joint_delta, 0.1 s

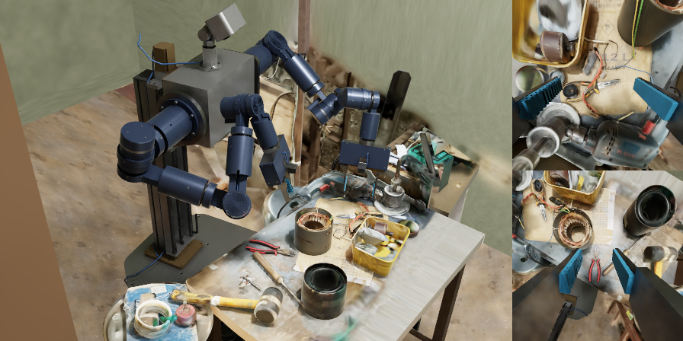R joints 165 -104 42 106 57 -136 -105, 434 -162 251, 33 9 -94, 27 -96 0, 37. L joints -142 -96 138 -78 -45 97 21, 569 115 131, 6 -34 -94, -98 -19 1, 92. Torso joints 516. Base. Head 5 58. Camera 1010 -1449 1295, -39 73 -56, 88 47 0

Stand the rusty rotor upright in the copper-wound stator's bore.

R500500500500500500500498 L500500500500500500500499 B510499501
